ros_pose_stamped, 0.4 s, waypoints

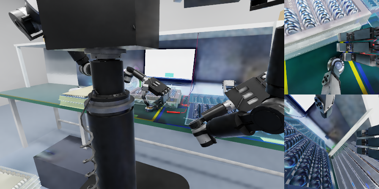R 344 -467 205, 94 -1 -35, 1 100 0, 114, tips -112 -40 144, -161 -174 131, -137 -196 130, -109 -214 123. L 386 -1 37, 24 37 -90, 43 -87 -24, 21, tips -111 68 129, -106 108 123, -69 110 122, -48 131 116. Camera -409 -269 353, 88 38 -28, 39 -92 -1
right_pose: {position: {x: 0.3443, y: -0.4668, z: 0.2049}, orientation: {x: 0.003, y: 0.821, z: -0.004, w: 0.572}}
right_gripper: {position: 0.1140}
right_thumb: {thumb_x: -0.1119, thumb_y: -0.0404, thumb_z: 0.1441}
right_index: {index_x: -0.1615, index_y: -0.1737, index_z: 0.1305}
right_middle: {middle_x: -0.1367, middle_y: -0.1963, middle_z: 0.1303}
right_ring: {ring_x: -0.1095, ring_y: -0.2145, ring_z: 0.1229}
left_pose: {position: {x: 0.3865, y: -0.0010, z: 0.0365}, orientation: {x: -0.954, y: -0.198, z: -0.158, w: 0.159}}
left_gripper: {position: 0.0210}
left_thumb: {thumb_x: -0.1112, thumb_y: 0.0676, thumb_z: 0.1294}
left_index: {index_x: -0.1057, index_y: 0.1079, index_z: 0.1230}
left_middle: {middle_x: -0.0688, middle_y: 0.1100, middle_z: 0.1219}
left_ring: {ring_x: -0.0482, ring_y: 0.1311, ring_z: 0.1165}

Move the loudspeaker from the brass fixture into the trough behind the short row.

right_pose: {position: {x: 0.3444, y: -0.4644, z: 0.2055}, orientation: {x: 0.003, y: 0.820, z: -0.003, w: 0.572}}
right_thumb: {thumb_x: -0.1118, thumb_y: -0.0404, thumb_z: 0.1441}
right_index: {index_x: -0.1608, index_y: -0.1729, index_z: 0.1309}
right_middle: {middle_x: -0.1366, middle_y: -0.1961, middle_z: 0.1304}
right_ring: {ring_x: -0.1090, ring_y: -0.2140, ring_z: 0.1232}
left_pose: {position: {x: 0.3865, y: -0.0011, z: 0.0617}, orientation: {x: -0.954, y: -0.199, z: -0.155, w: 0.161}}
left_gripper: {position: 0.0198}
left_thumb: {thumb_x: -0.1118, thumb_y: 0.0675, thumb_z: 0.1294}
